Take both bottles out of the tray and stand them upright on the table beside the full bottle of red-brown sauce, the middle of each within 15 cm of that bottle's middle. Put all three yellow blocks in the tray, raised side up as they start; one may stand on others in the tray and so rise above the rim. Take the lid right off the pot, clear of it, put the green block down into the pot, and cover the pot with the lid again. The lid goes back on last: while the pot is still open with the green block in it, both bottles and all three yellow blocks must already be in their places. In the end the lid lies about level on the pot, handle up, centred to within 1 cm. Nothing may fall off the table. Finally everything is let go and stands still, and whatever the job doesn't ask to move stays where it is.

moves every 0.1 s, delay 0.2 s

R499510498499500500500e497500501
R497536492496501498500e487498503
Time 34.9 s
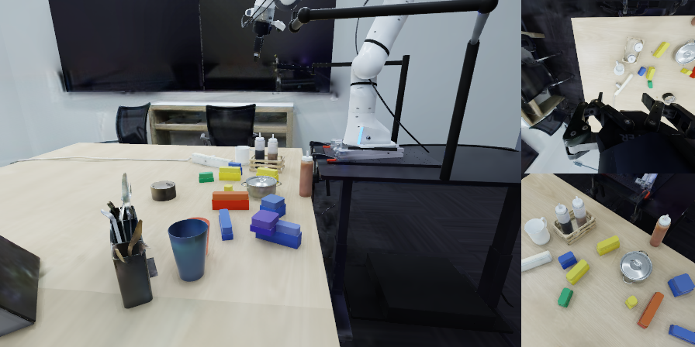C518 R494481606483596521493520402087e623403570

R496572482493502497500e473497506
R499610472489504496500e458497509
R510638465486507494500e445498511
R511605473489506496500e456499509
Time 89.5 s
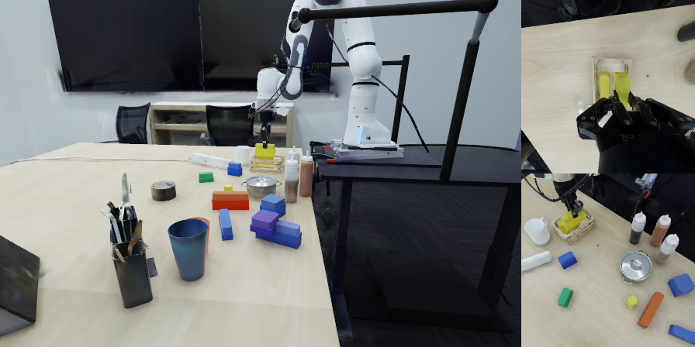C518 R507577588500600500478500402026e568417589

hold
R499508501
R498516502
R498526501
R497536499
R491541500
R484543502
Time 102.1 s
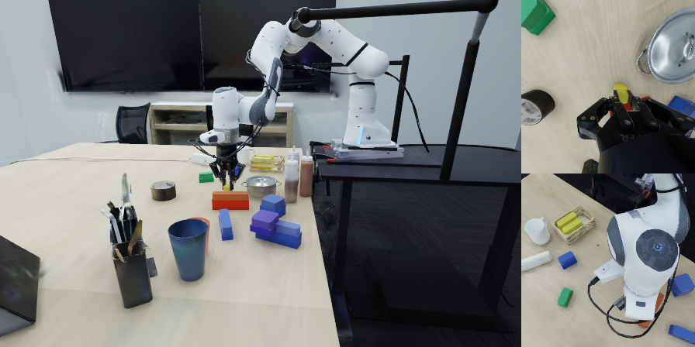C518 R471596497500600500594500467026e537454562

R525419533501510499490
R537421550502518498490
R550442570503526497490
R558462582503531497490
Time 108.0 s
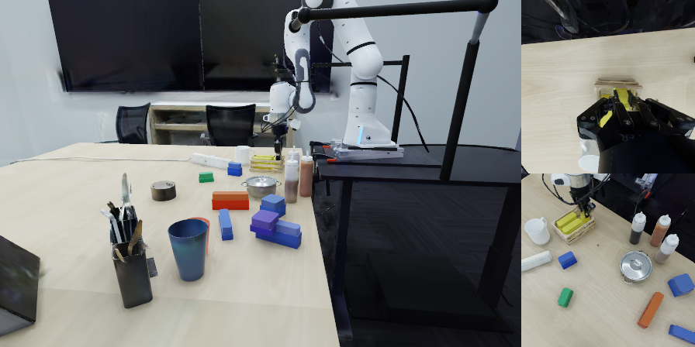C518 R523593588502600500481501402026e557425585

R495505499
R496504499
R497503498500501503514
R498503498500501502508
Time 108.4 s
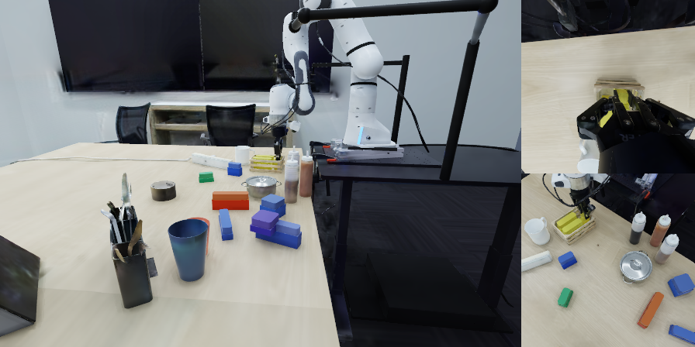C518 R523594588502600500481501402026e556426585

R499503498499501502508
R500503498
hold
hold
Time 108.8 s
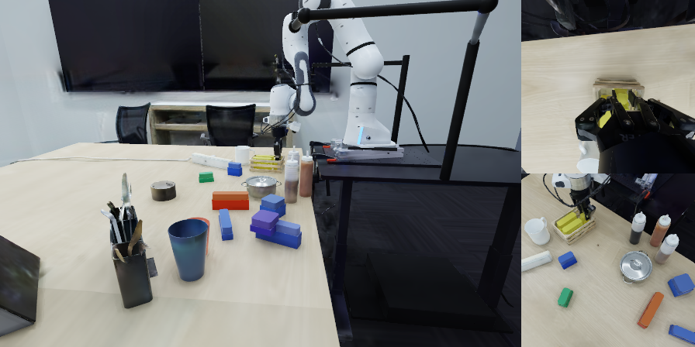C518 R522595588501600500481500402033e555427585

hold
hold
R503490500
R506480500
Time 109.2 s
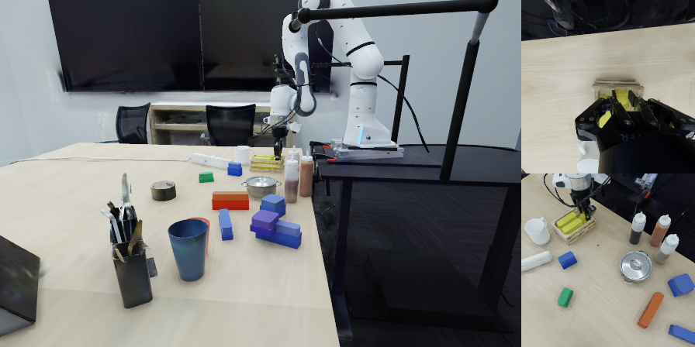C518 R522595588500600500480500402033e555427585

R506462496500498500500
R506445491500495500500
R502446474501486499500
R498452462502477498500
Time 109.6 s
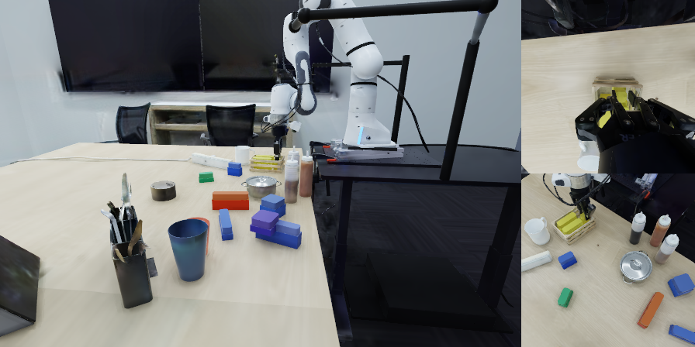C518 R521592587498600499481498402033e557425586

R495467448503468498500
R492480439503462498500
R490489435503459498500
R486494434503458498500
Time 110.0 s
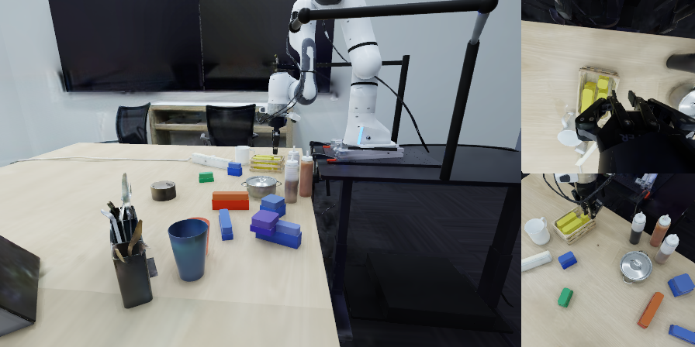C518 R517580571497600498507498400033e566417582

R483496434503458498500
R481498433503458498500
R481501433503458498500
R481502432503458498500
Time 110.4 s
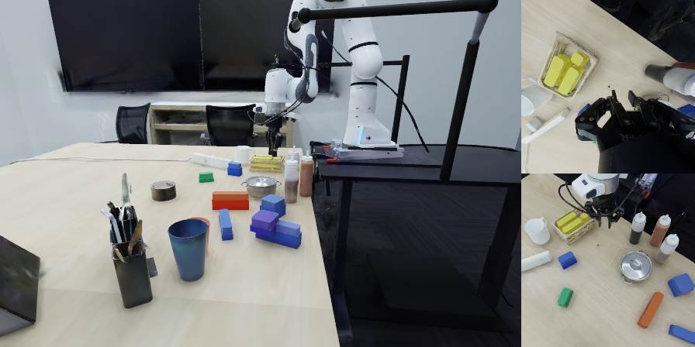C518 R513578549498600498546499411033e565417576

R480505431503458498500
R479506431503458498500
R480508438503463498500
R482510446502467498500
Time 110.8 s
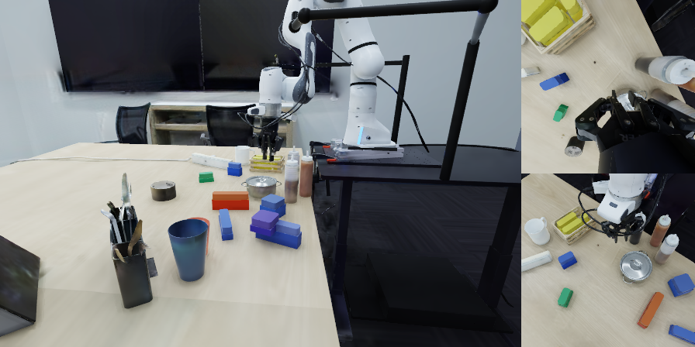C518 R508578531498600498575500433033e561420572

R486512460502474498500
R489512471502480498500
R494510482502486498500
R497507488503489498500
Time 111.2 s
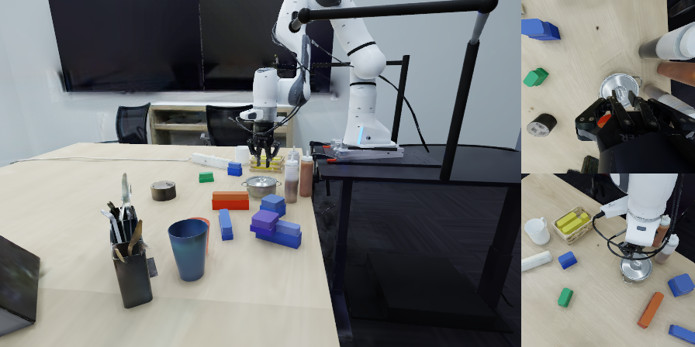C518 R503580515498600498591501458033e554426568

R499504493503492498500
R501501496503494498500
R501499497503495499500
R502498498503496499500
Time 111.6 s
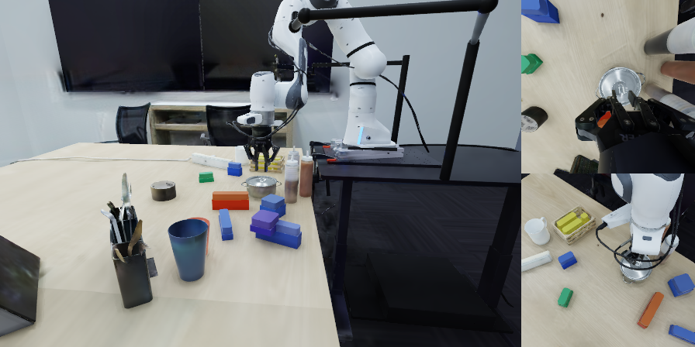C518 R501583511499600497594500466033e551430568

R502497498503496499500
R502498499503497499500
R502497499502497499500
R501498499
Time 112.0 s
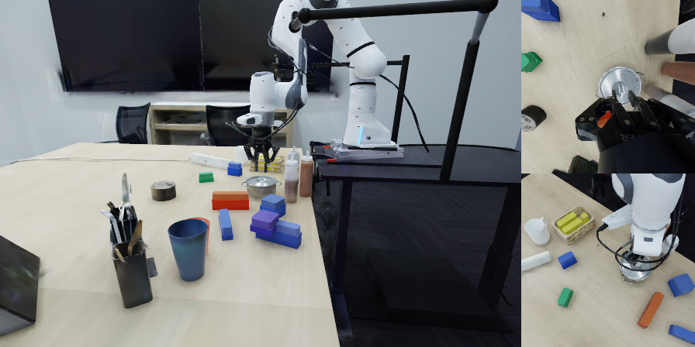C518 R501583511499600498595500467033e551430567

R501498500
hold
hold
hold
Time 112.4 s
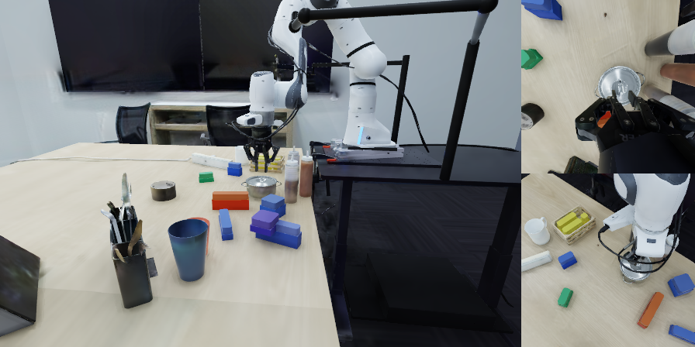C518 R502583511500600500595500470033e551430567

hold
hold
hold
hold
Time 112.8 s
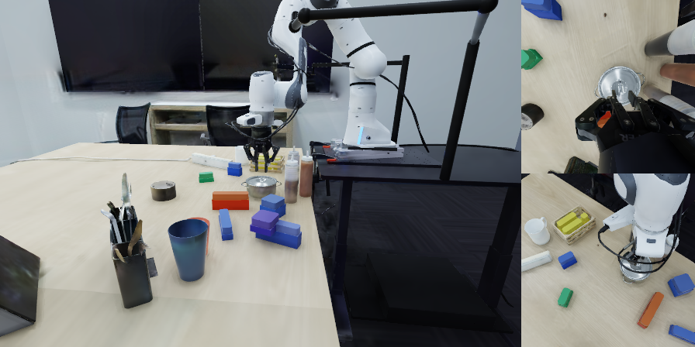C518 R502583511500600500595500470033e551430567

hold
hold
hold
hold
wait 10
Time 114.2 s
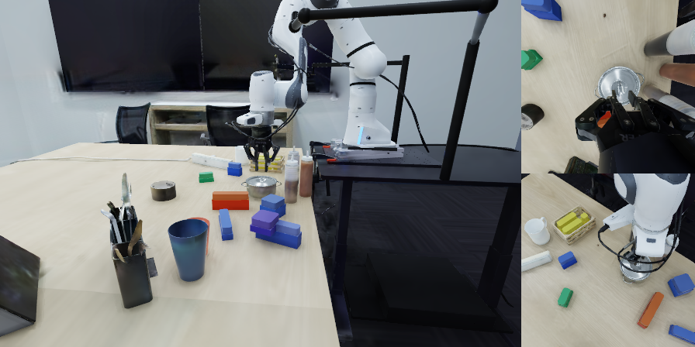C518 R502583511500600500595500470033e551430566

R498511499
R496522498
R496529498
R496535496
R494530494
R493524492
R492517492498501502500
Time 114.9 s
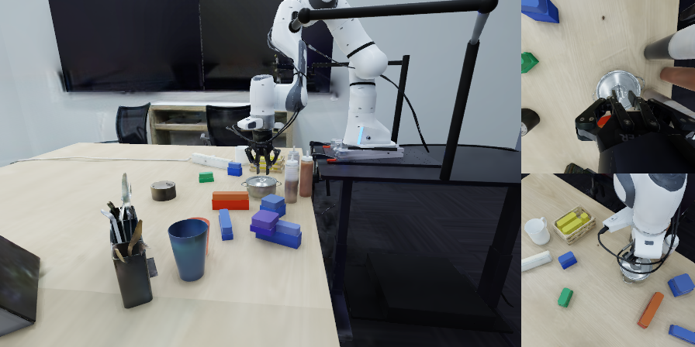C518 R503587512502600502595499470033e550431565

R491513492498501502500
R491511493498501503500
R491511493498501502500
R495511494498501502466
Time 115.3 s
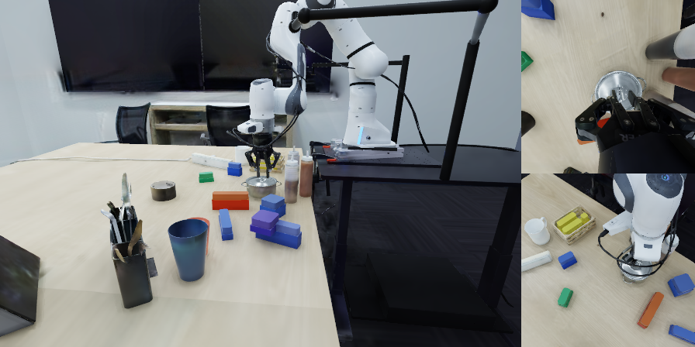C518 R503589512502600501595499470033e548434564

R498508496498501501466
R499505498499501500470
R499502499500500500480
R498500500500500501489
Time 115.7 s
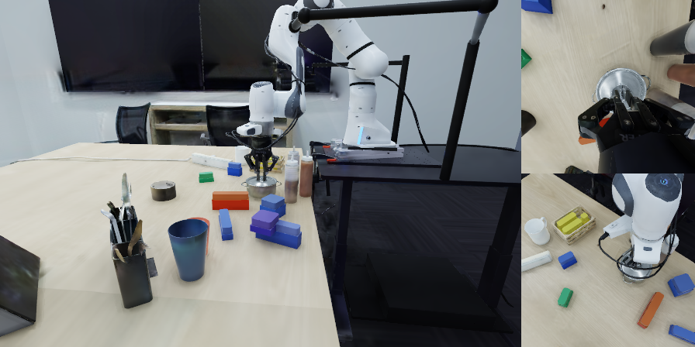C518 R502592511501600500595499469011e546436564

hold
hold
hold
R503489502
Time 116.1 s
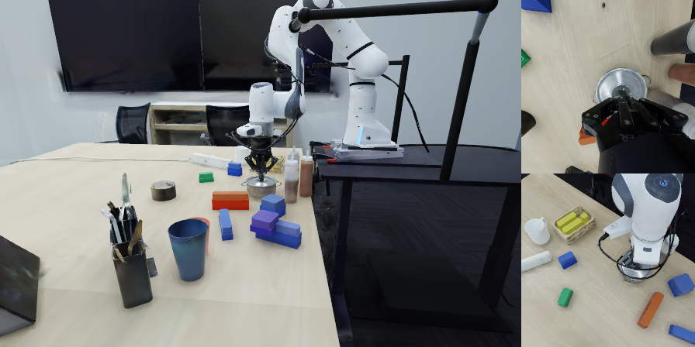C518 R502592511500600500595500469004e546436564

R506480503
R503468504
R500458505
R481463509
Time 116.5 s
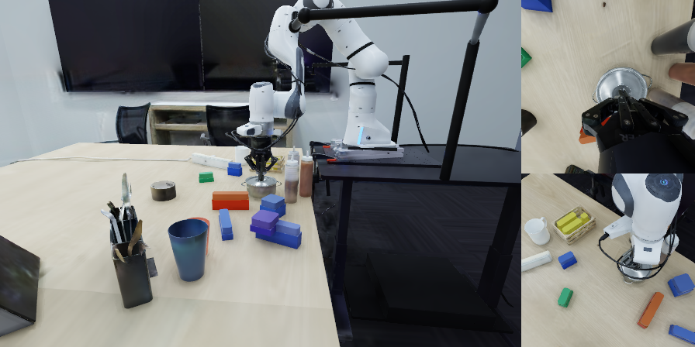C518 R501591510499600499595500469004e547435565

R465472514
R445483516502499497497
R432491514501499496497
R425499509500499496497
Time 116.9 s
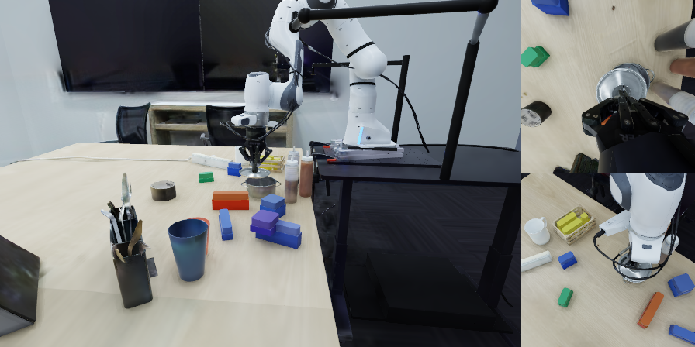C518 R493583511497600499595503468004e549433567

R423505505499499495497
R436521501498498495497
R448534498498498494497
R469545496498499494497
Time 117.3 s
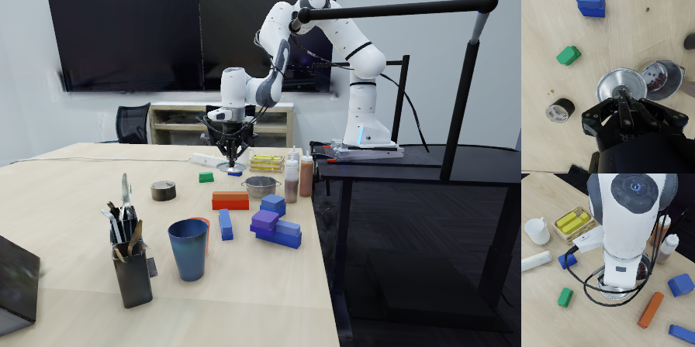C518 R470580516495600502595505468004e544439569

R484549496498499494497
R495545496499499495497
R498537497500498497497
R498527497500498498497
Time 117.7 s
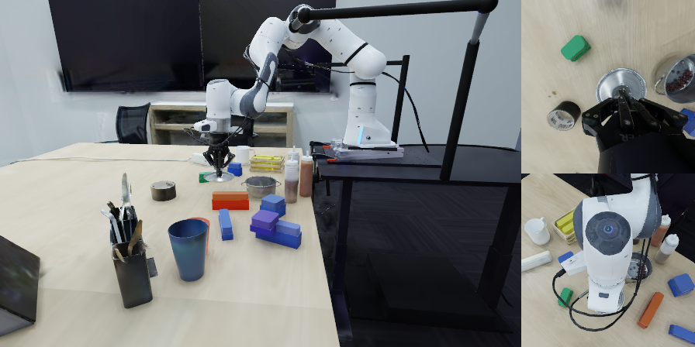C518 R461592516498600500595502467004e537452569

R496519498
R496514499
R496512500
R497510501
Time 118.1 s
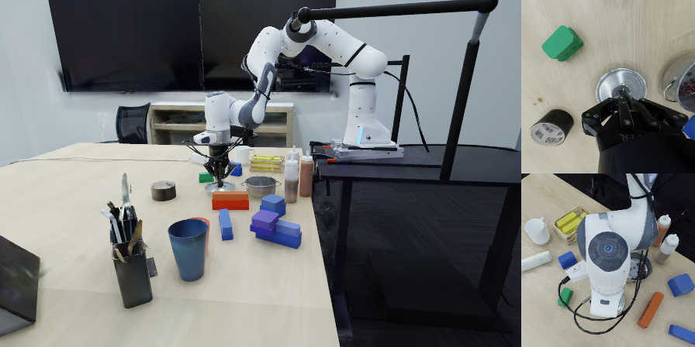C518 R461601515500600501594500467004e534459567

R499509501
R499506500
R498503500
R498501500
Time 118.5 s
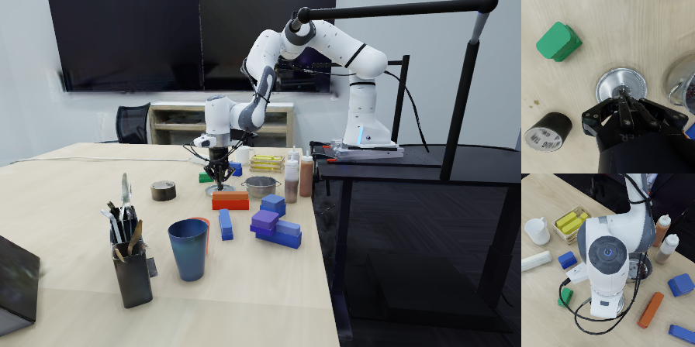C518 R461604515500600501595500467004e533461567

R498500500
R498500500
hold
hold
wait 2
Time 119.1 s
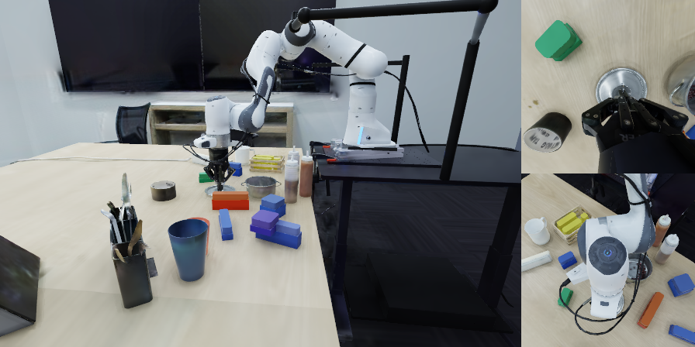C518 R461604515500600501595500468004e533462567

hold
hold
hold
hold
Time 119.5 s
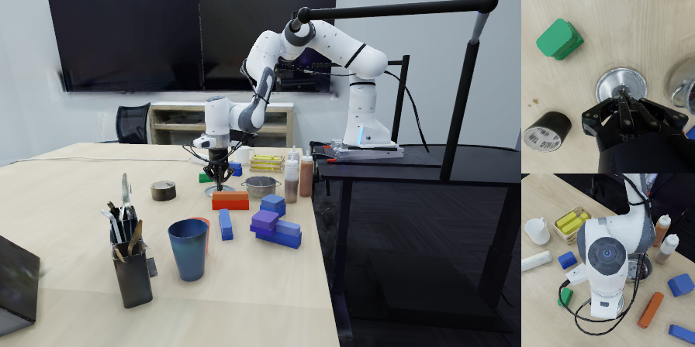C518 R461604515500600501595500469003e533462567

R500501499
R500502499
R500501499499500499526
R501499500499500499526
R501498500499500499524
R502498500499501499515
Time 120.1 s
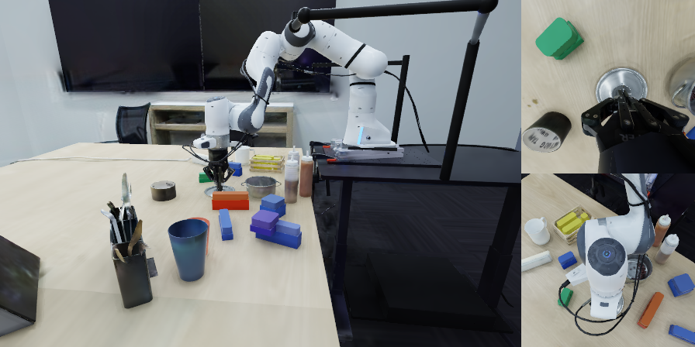C518 R460604515500600500595500470010e533462567

R502498500499501499507
R504500500
R504500500
R504500500
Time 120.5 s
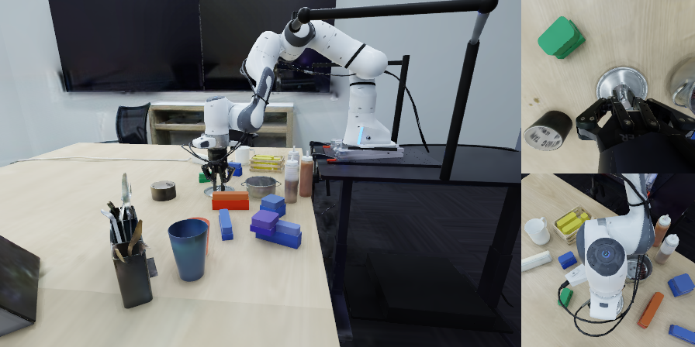C518 R460604515500600500595500470030e533462567

R504500501
R504499501
R504499501
R504499500
R504499500
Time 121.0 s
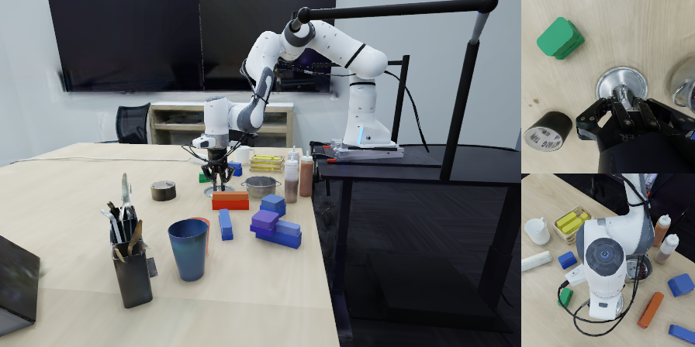C518 R460604515500600500595500469030e533462567

R503499500
R503499500
R502499500
hold
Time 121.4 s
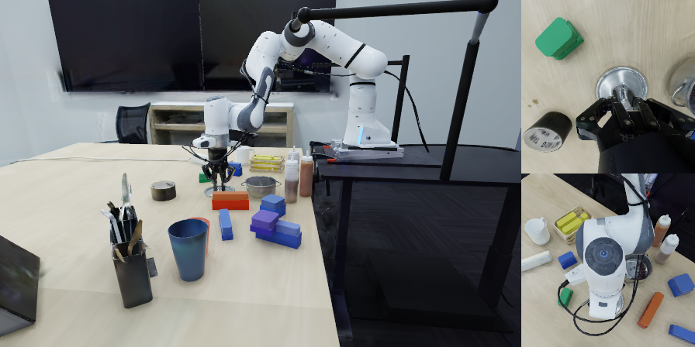C518 R460604515500600499595499469030e533462567

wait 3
R504489502
R507479504
R502461512501506500500
R495444520501513501500
R484445533502524501508
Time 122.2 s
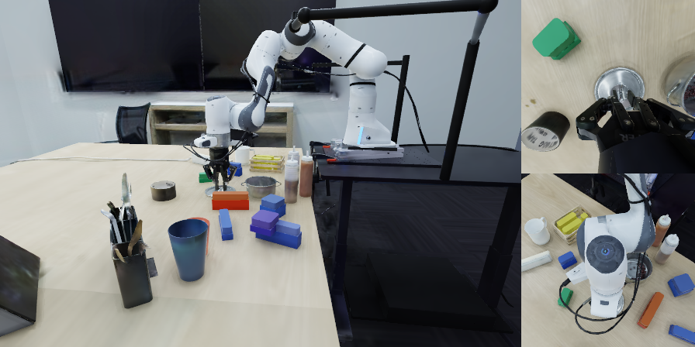C518 R462603515501600499595498469030e534460568

R477453543502532500508
R473470548502538499510
R470485550502541499500
R468496550502542499509
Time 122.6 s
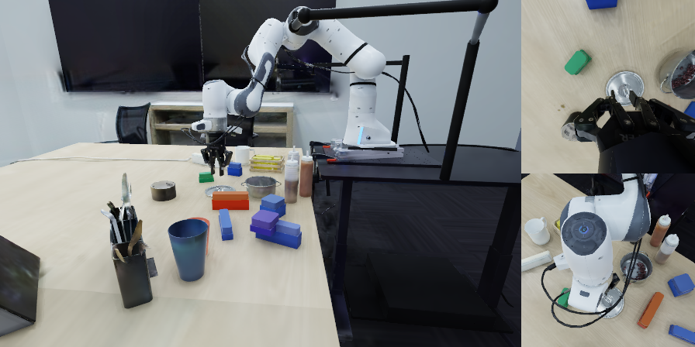C518 R457589523500600498586499449038e537451572

R465501548502542500505
R465504540502538500507
R466507533502534500500
R471510523502526499500
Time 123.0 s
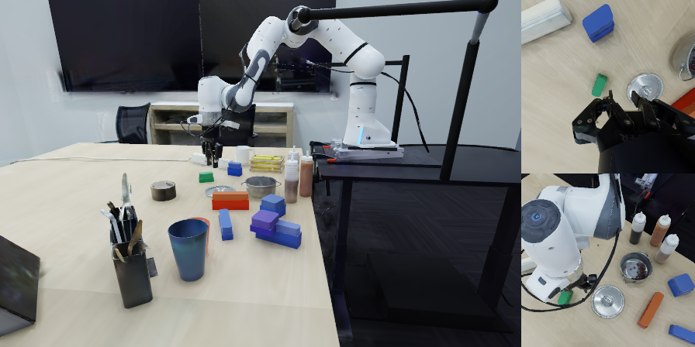C518 R450587539500600498559499419047e537450575

R476511516501520499500
R481510509501515499500
R485509505501511500500
R488506503502507500500
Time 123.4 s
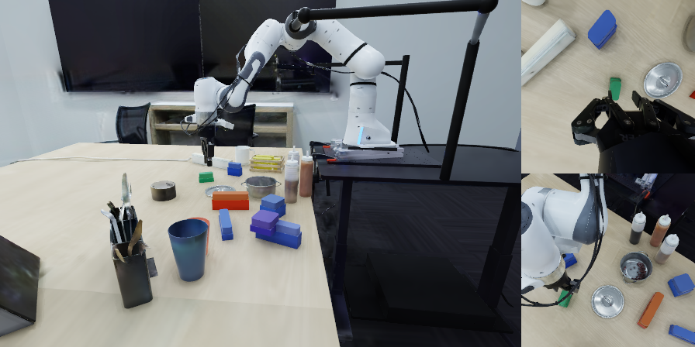C518 R444588548500600498536498407050e536453576

R489504501502505500500
R490503500502504500500
R490502500502503500500
R490503500502503500500
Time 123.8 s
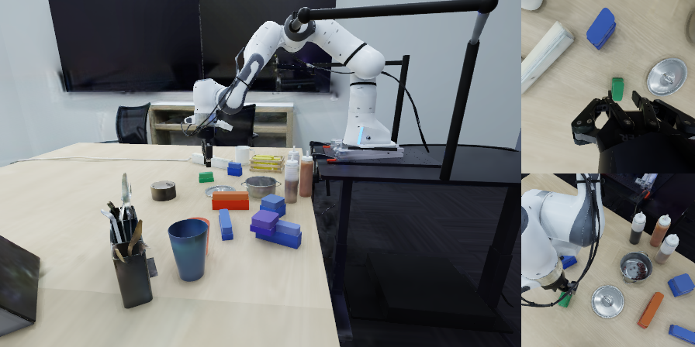C518 R443589549500600498532498405050e536455577

R490503500502503500500
R491502500502502500500
R493502499
R495501500
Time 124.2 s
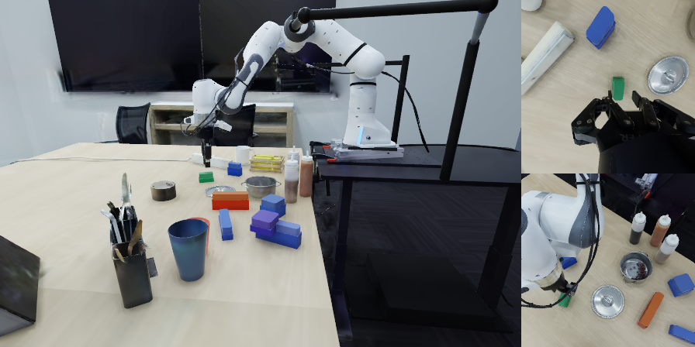C518 R442589549500600499531499405050e535455576

R497500501
R499499502
R500499502
hold
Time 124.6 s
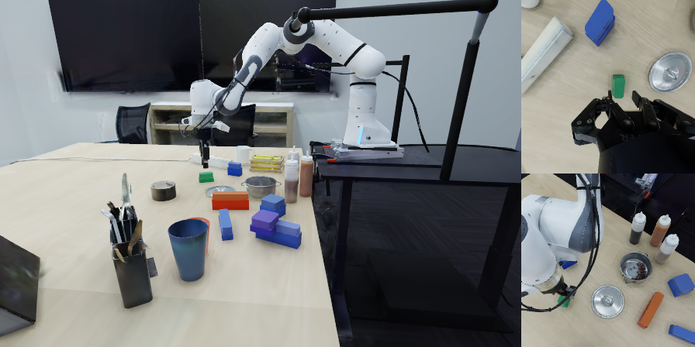C518 R441590549500600500530500405050e535457575

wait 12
R501513500
R500526500
R499534500
R497538500
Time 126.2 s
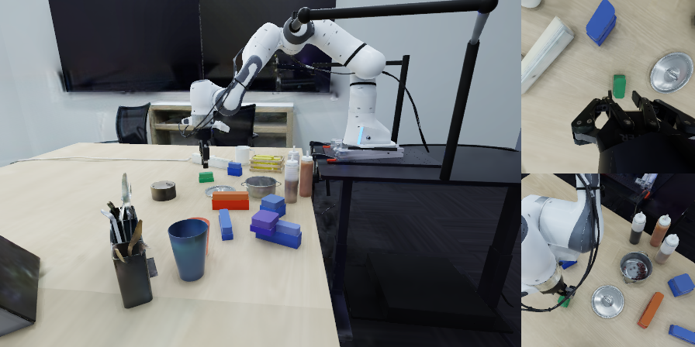C518 R441591549500600500530500405050e534458575

R492530499
R489520498499501503500
R487511498499501504500
R487505498499501504500
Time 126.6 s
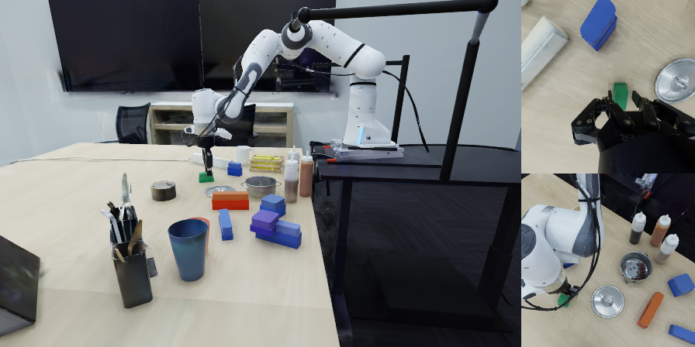C518 R444599550504600500530499405050e533462575

R487503498500501504500
R488503498500501504500
R489504498500501504460
R491504498500501504460
